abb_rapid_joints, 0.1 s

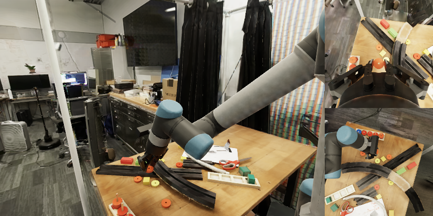R joints -171 -86 128 -158 -94 8, 492 195 130, 44 0 -90, 1 -100 0, 34. Camera 17 527 516, 73 -63 -25, -66 -75 -3
MoveAbsJ [-171.2,-86.1,128.5,-158.2,-93.8,7.5], vmax, fine, tool0;
g_MoveTo 33.7;

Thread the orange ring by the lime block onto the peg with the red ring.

MoveAbsJ [-161.4,-84.5,127.1,-157.0,-98.3,17.8], vmax, fine, tool0;
g_MoveTo 18.4;
